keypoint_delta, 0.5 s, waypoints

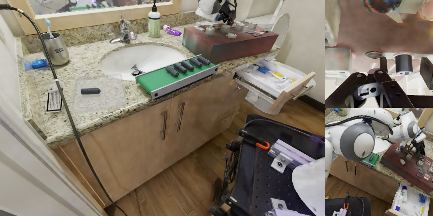R 363 246 923, 63 69 35, -49 0 87, 45. Camera 354, 3 70 71, 100 -4 0

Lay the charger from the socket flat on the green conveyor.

R500498500498500504502501496
